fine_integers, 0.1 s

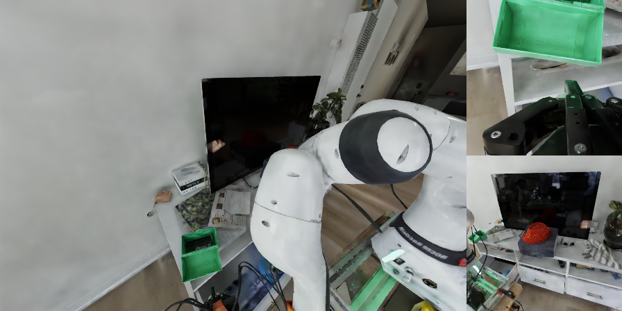R 541 -201 530, -14 -82 -56, -99 9 12, 0. Camera 579 -36 1157, -40 -75 -53, -89 45 4
54137,-20070,52996,15714,-16158,6995,3

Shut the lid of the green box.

54609,-20490,48905,14103,-16026,8205,0
